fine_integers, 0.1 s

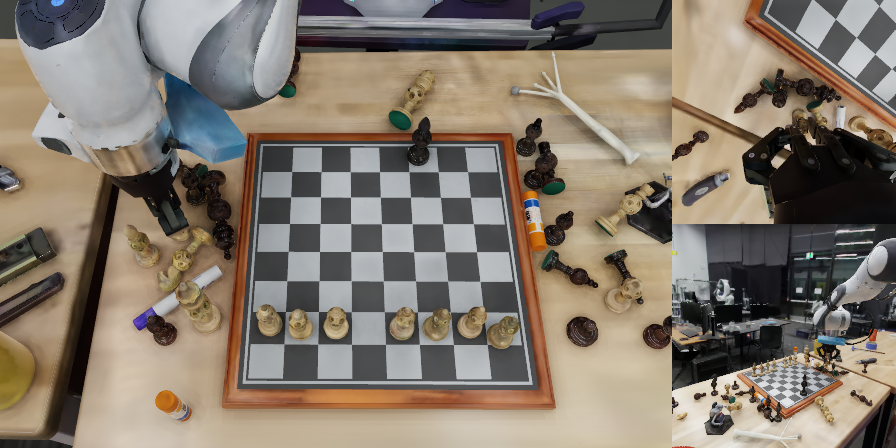R 525 -312 43, 0 0 -100, 87 50 0, 21. Camera 862 -104 693, -45 0 -89, 0 100 -1
52453,-31214,4337,15706,27150,-12,2072

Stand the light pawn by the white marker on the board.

52429,-31220,7354,15702,27154,-21,0
